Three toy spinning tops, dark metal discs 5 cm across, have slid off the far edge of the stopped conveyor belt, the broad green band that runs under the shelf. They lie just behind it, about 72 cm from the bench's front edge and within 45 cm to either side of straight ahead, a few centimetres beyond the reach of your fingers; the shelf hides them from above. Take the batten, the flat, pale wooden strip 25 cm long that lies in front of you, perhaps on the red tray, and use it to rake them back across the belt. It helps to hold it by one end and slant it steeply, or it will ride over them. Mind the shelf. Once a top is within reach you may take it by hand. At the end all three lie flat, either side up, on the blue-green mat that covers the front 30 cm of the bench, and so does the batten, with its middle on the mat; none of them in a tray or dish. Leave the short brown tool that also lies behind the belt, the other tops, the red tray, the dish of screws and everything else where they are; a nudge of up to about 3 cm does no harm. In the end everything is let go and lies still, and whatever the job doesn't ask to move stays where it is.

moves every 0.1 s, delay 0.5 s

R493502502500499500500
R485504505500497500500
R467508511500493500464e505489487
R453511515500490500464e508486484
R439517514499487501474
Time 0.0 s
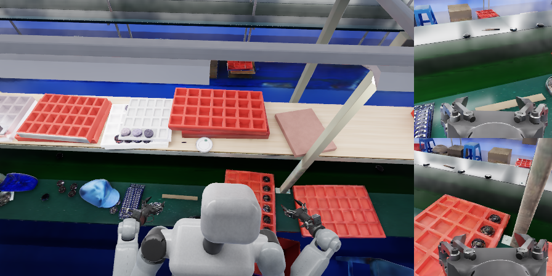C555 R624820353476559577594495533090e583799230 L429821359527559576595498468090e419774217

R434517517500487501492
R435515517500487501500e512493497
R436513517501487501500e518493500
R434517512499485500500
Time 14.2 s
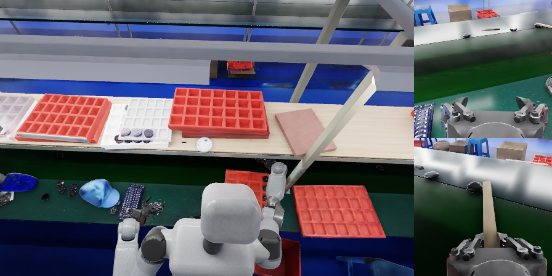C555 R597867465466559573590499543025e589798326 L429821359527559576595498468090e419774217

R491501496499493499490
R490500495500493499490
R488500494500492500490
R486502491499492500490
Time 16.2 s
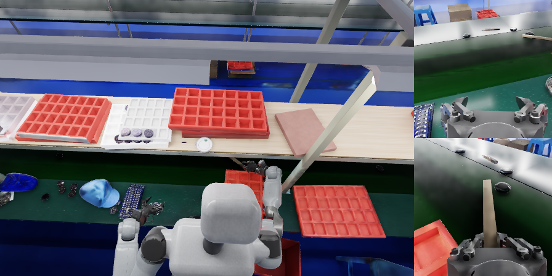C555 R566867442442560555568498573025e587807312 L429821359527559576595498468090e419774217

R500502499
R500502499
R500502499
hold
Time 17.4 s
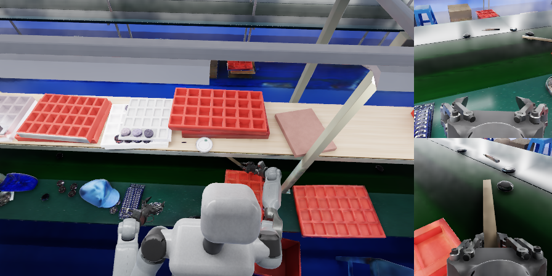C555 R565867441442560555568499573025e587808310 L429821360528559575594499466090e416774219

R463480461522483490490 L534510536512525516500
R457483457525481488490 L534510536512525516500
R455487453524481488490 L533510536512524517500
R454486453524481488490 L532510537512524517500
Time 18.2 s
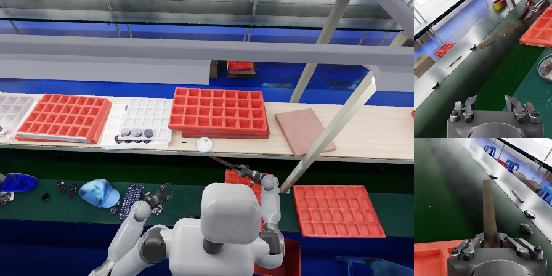C555 R545848424433545560539452579025e588813287 L452826385549553569549549428053e387775252

R491497491504496498490e496501495 L527512529506514509500
R497499497 L520513524504508506500
L513511515502504503500
L508508508
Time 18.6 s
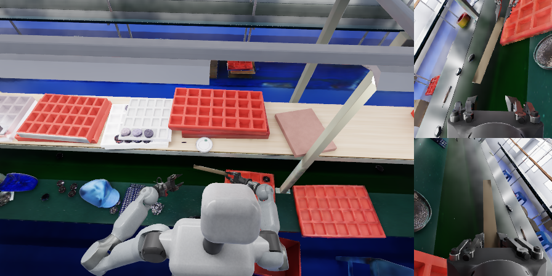C555 R531842410426537556515427567025e588813275 L466830400559555559507570428053e382779277

L502504504
L501502501
hold
hold
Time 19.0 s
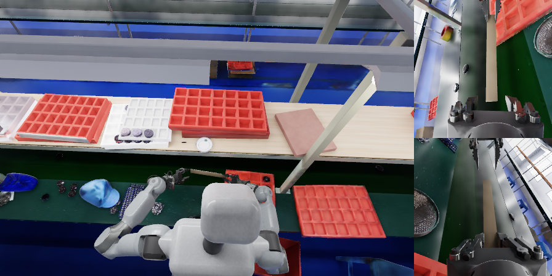C555 R529841408425537555511425565025e588813272 L475835409562557554490574434053e387786290

hold
hold
L502502501
L503503502
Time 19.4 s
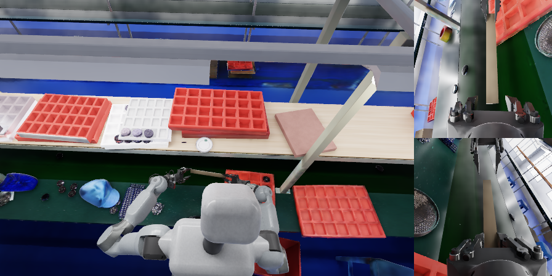C555 R528841408425537555511425565025e588813272 L476836411562557554490574434053e389788292

L507506505
L510508508
L511510508
L510510508
L508507506
L505504504
L501502502500499500460
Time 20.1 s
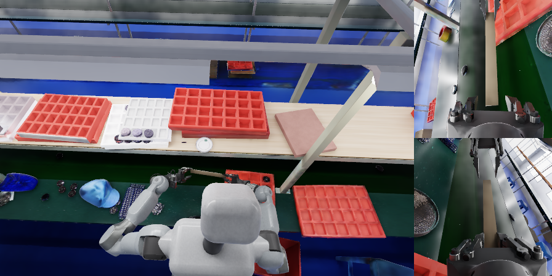C555 R528841408425537555511425565025e588813272 L478838413562557554489574434053e391790294

L500501501500499500460
L500500501500500500460
L500500500500500500476
L500500500500500500476
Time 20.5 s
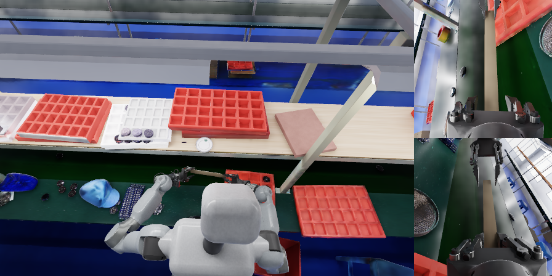C555 R528841408425537555511425565025e588813272 L482841415562557554489574434053e394793296

L500500500500500500476
hold
hold
hold
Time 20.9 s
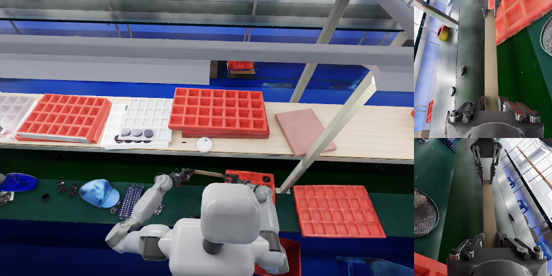C555 R529841408425537555511425565025e588813272 L482841415562557554490574434025e395793296

hold
R499500500500500500530
R500500500500500500530
R500500500500500500523
R500500500500500500507
R504498497
R508496494
R521492486499502500500
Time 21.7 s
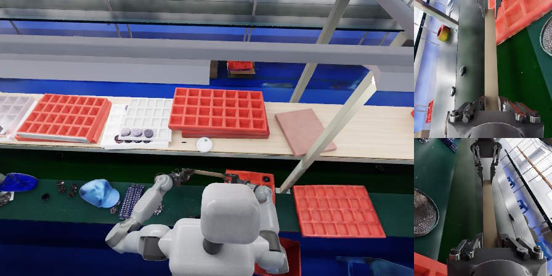C555 R529841408425537555511425565047e588813272 L482841415562557554489574434025e395793296

R530489480498502501500
R543488477493507503500 L504497505504502502490
R552488477489512505500 L508494509508504504490
R560488477483518509500 L519487519516510509490
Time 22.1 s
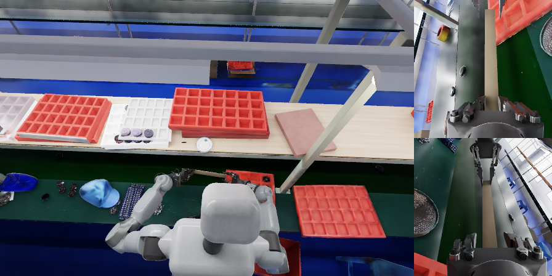C555 R530840408425536555511425565053e589812271 L482841415562557554489574434025e395793297

R566489478478522512500 L526482527522514514490
R566488480478522512500 L534473535529516518490
R564488481479522511500 L538469540534518522490
R557488484481520510500 L539464538533517523490
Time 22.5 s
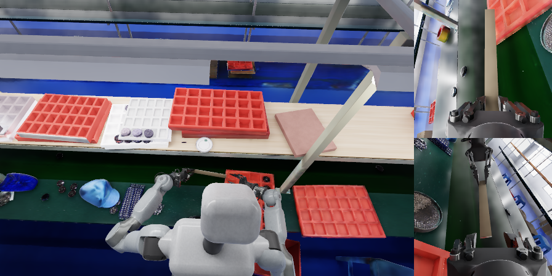C555 R545834400428537559522432570053e594809262 L483840417561556556485577438025e396793299

R550489485484518509500 L535460536532515523490
R536492490489512506500 L535456535532514525490
R523495493493507503500e511491494 L534456534531512526490
R511498497496504502500e510492495 L534464532531511526490
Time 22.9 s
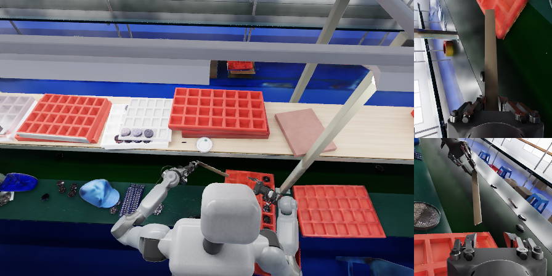C555 R572830392441546567556464574053e598804252 L496829431561548564452586482025e400793310

R505501498 L533473532531510528490
R501502498 L533492534526508525490
R500501498 L534502538522506522490
R500501499 L527513537512503515490
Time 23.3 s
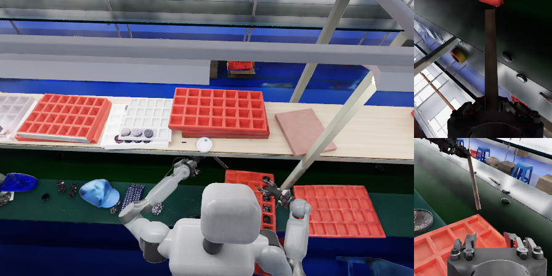C555 R587826387449552568572483567053e600802248 L510811446558538572424558530025e407790326

L522513535504501508490
Re505495497 L512508527501499504490
Re506495496 L507505518
R500502498 L503503509
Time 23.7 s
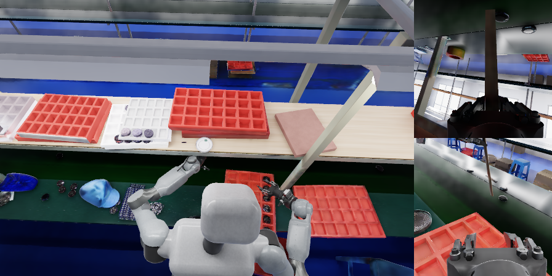C555 R588826387450553568573484566053e602800247 L524805460555528579417509555025e416785340

L500501503
hold
hold
hold
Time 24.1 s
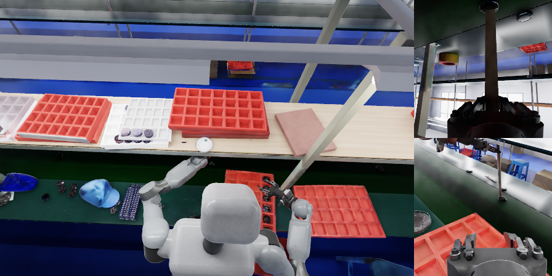C555 R588826387450553568573484566053e602800247 L531808471554529579417502556025e427783348

hold
hold
L504500503
L507501507
L514502514500501501490
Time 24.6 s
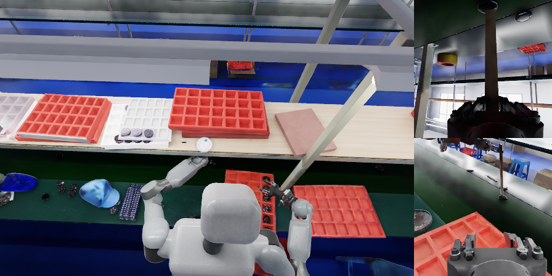C555 R588826386450553568573484566053e603799247 L531809472553529579417502555025e429782349

L519504521
L521505526498501502490
L520509528496501504490
L511508524496499504490
L505508516496498503490
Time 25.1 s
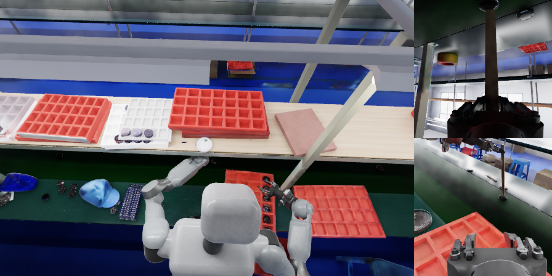C555 R588826386450553568573484566053e603799247 L535809474554529579417501556025e433781352

L500506507498499502490
L499502502e501495503
hold
hold
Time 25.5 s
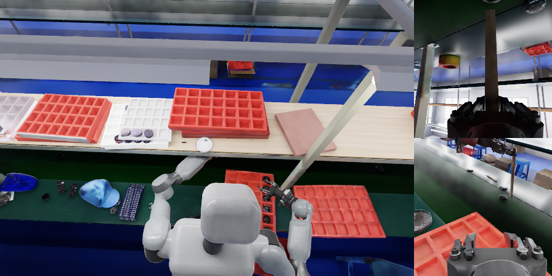C555 R588826386450553568573484566053e603799247 L544810484554534577418500558025e445777357

hold
L499503501
L499505501
L501507500
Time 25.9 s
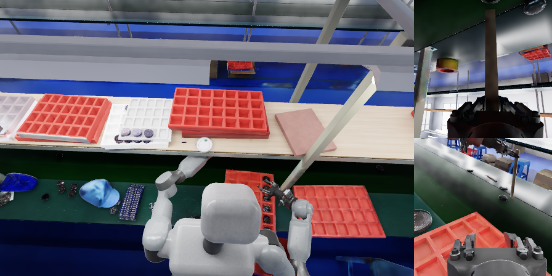C555 R588826386450553568573484566053e603799247 L544812485553536576418499558025e448775359

L502507498
L501508498
L501507498
L501508498
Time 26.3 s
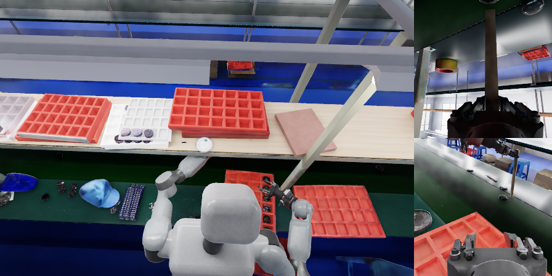C555 R588826386450553568573484566053e603799247 L543812486553536577418499557025e448775359

L501509498e501497502
L500500500500500500490
L500500500
hold
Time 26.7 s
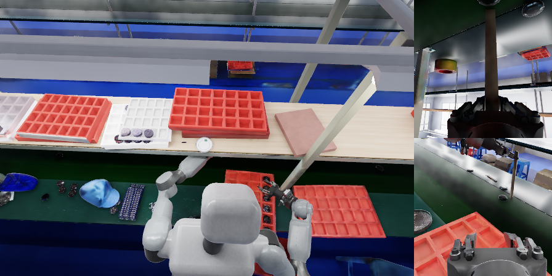C555 R588826386450553568573484566053e603799247 L543814486553535577418500557025e449775359

hold
hold
L500501498
L500500497
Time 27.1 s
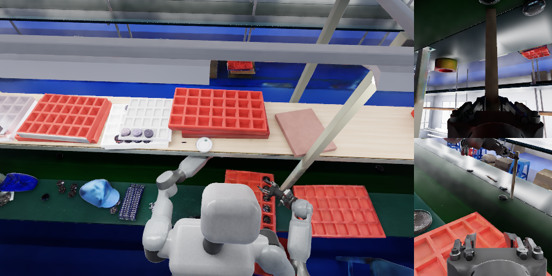C555 R588826386450553568573484566053e603799247 L544814486553535577418500557025e449774359

L499498494498500501490
L498497491497500501490
L494496484
L491496479499501500490
L487498472498501500490
L486496468e463503490
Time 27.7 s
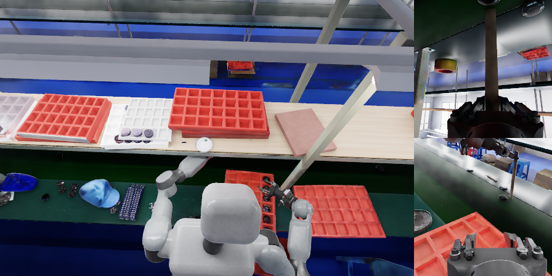C555 R588826386450553568573484566053e603799247 L543814485552536577418499557025e447774359

L483497464e460503486
L481498460
L480499457
L479499457
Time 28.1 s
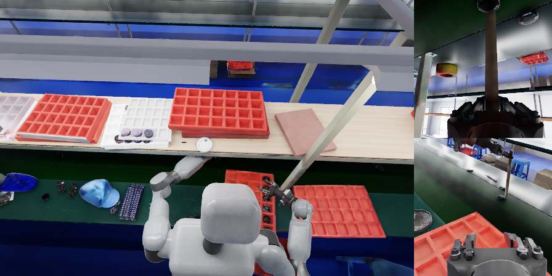C555 R588826386450553568573484566053e603799247 L538813478552540576417500556025e437775356

L480498459499501500490
L479497460
L479495460498501501490
L477497459497501502490
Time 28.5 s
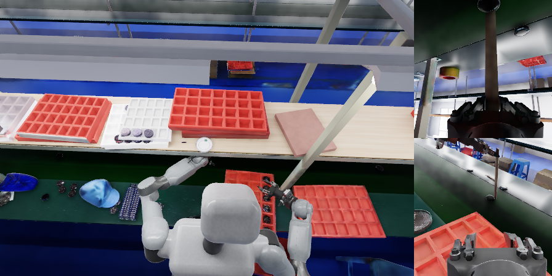C555 R588826386450553568573484566053e603799247 L528813464551540576417500556025e421777350

L478495460497501501490
L478497460497501501490
L479497461497501502490
L478497461497501502490
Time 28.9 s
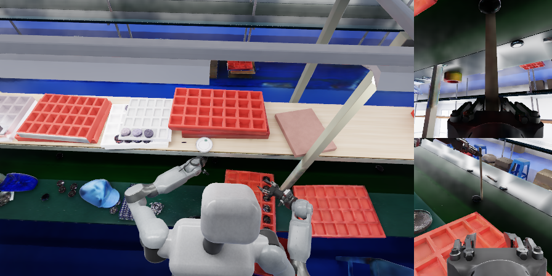C555 R588826386450553568573484566053e603799247 L517814448551542575417500556025e406776340

L479496462497501502490e475492472
L479498463497501502490e477491472
L478497462497501501490
L475497460497500501490
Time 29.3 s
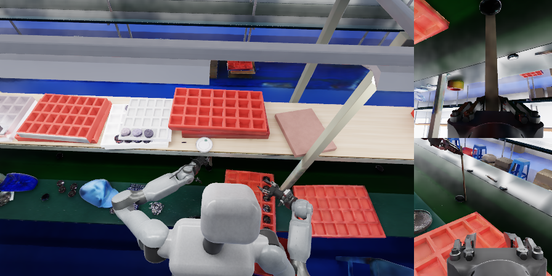C555 R588826386450553568573484566053e603799247 L506813433549548573417500556025e394773330

L475497459498500501490
L477498459
L477499460499501500490
L478500461
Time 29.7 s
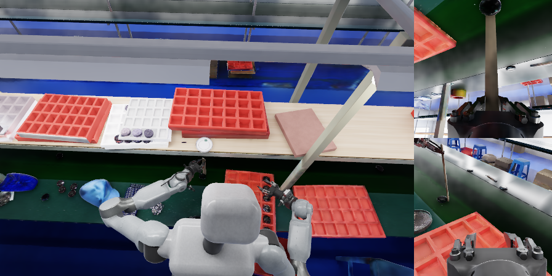C555 R588826386450553568573484566053e603799247 L496813418548553570418500557025e383767319

L481500466
L484500470499501501490
L489500478
L493499485
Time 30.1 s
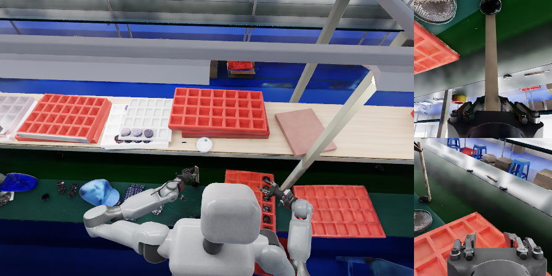C555 R588826386450553568573484566053e603799247 L484813403547555569417500556025e374756307

L497500492
L500500497
L502499499
L502499499
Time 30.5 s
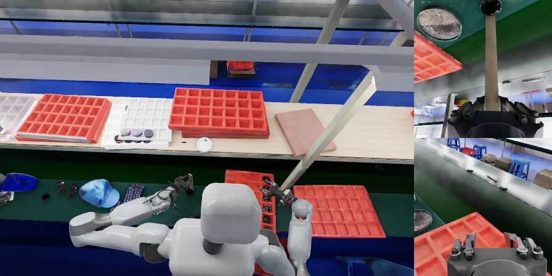C555 R588826386450553568573484566053e603799247 L477813391547556568418499557025e369746297

L501499499
L501499499
L501499499
hold
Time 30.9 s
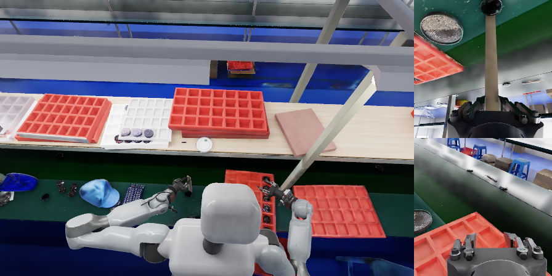C555 R588826386450553568573484566053e603799247 L476813389547556568418500557025e368744296

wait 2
L503498503
L505496507
L510490517
L512487526501499499490
L511485540504498497490
L508487548506497496490
L501494551508497495490
L497499549510497495490
L492506551509495495490e514528512
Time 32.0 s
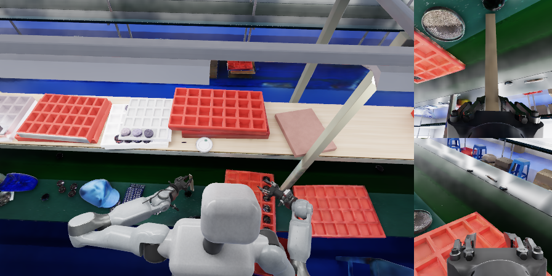C555 R588826386450553568573484566053e603799247 L480810394548556568418500558025e370748299

L495507552509496494490e517532513
L500508556508496495490
L506508558506496496490
L517504558504498497490
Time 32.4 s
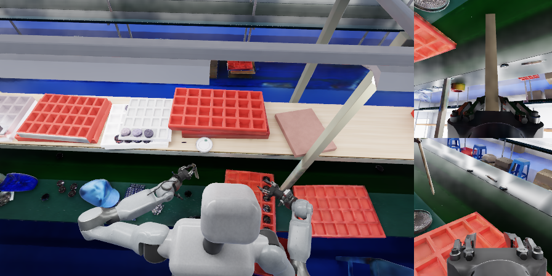C555 R588826386450553568573484566053e603799247 L483806414549543575417500555025e374758307

L522502558503498499490
L526500560502499499490
L529502561502499499490
L526503559e549516537
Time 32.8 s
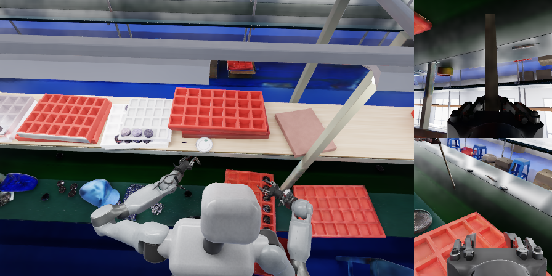C555 R588826386450553568573484566053e603799247 L485809434550530581414501552025e383770316

L526504555502499499490e549512533
L524504556503498498490
L523505557503498499490
L520506548
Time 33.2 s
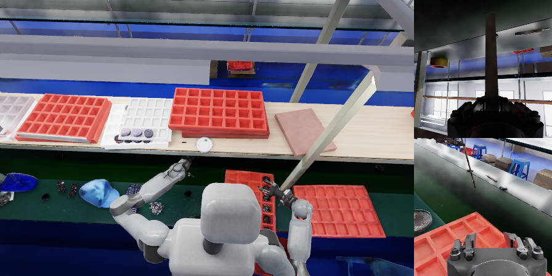C555 R588826386450553568573484566053e603799247 L497809458550526583414501552025e400779331

L514505541
L507504530
L504502520
L499503510
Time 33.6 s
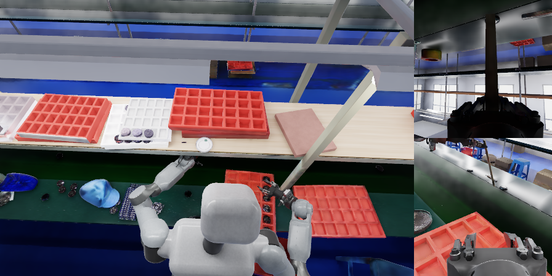C555 R588826386450553568573484566053e603799247 L511809479551521583415501552025e419782345

L498501504
hold
hold
hold
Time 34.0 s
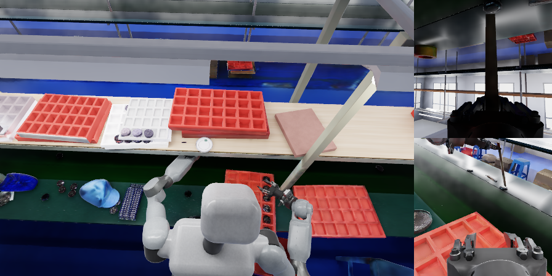C555 R588826386450553568573484566053e603799247 L517811491550521584414501551025e433780353

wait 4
L502500504
L503501507501500499490
L505504511
L504508513
L505509513
L504510511499500500490
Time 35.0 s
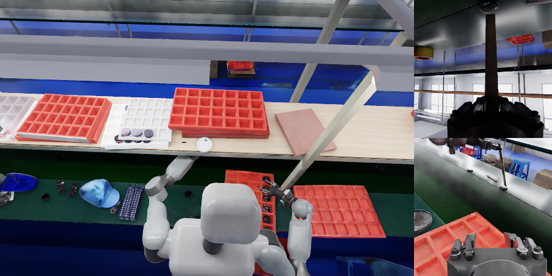C555 R588826386450553568573484566053e603799247 L516811492550521584414500551025e437779354

L502510506498500501490
L499506504497499501490
L498503499497499501490
L498501495497500502490
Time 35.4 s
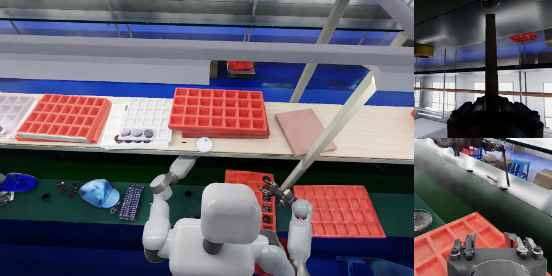C555 R588826386450553568573484566053e603799247 L520812497550520584414501551025e443778356

L497500492497500502490e482497500
L496500491497500501490
L498498490497501502490
L496497491497501502490
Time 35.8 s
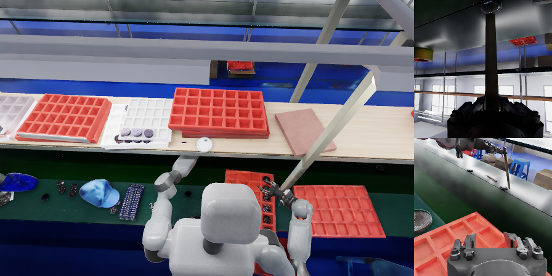C555 R588826386450553568573484566053e603799247 L521815498550523583414501551025e446776358

L496498489497501502490
L494498487497500501490
L494499484497500501490
L493499482497500501490
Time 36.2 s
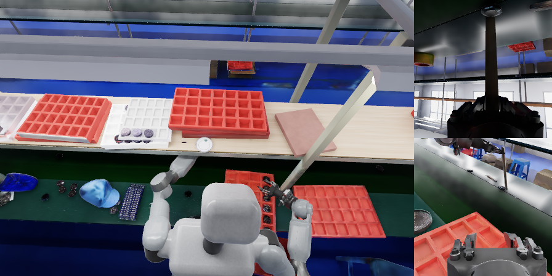C555 R588826386450553568573484566053e603799247 L519815495549528582414501551025e440776357

L492499479497500501490
L490499477
L488499472498501501490
L485500468
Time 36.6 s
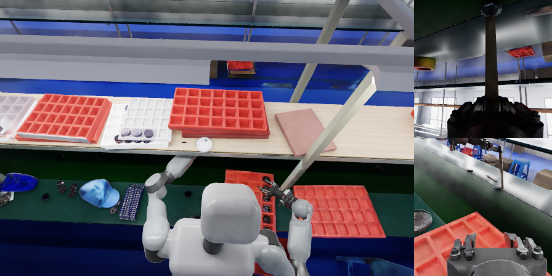C555 R588826386450553568573484566053e603799247 L516814491548533581414501551025e432776355

L484499466498500500490
L484500463
L482499460498501501490
L480500458497501501490
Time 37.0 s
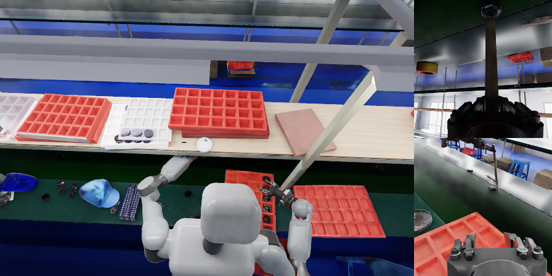C555 R588826386450553568573484566053e603799247 L511814482548537580414500551025e422777350

L479499458497501501490
L479499457
L479499457498501501490
L479500456497500501490
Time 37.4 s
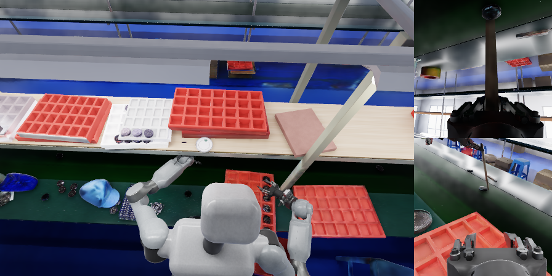C555 R588826386450553568573484566053e603799247 L502814468547539579414500551025e408777341

L480498459497500501490
L481499461496501502490
L481499464496501502490
L481498464495500502490
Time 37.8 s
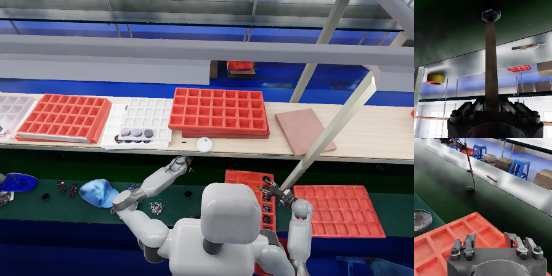C555 R588826386450553568573484566053e603799247 L492814452546543578414501551025e395774330

L481499464494500503490
L482497464495501504490
L482499465495501503490
L482500465495500503490
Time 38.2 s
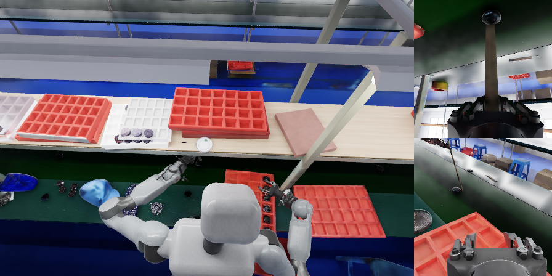C555 R588826386450553568573484566053e603799247 L483813436545547576414501551025e384768319

L481500463495500503490
L481500462496501502490
L481501463497501501490e487472470
L481502463497500501490e489470471
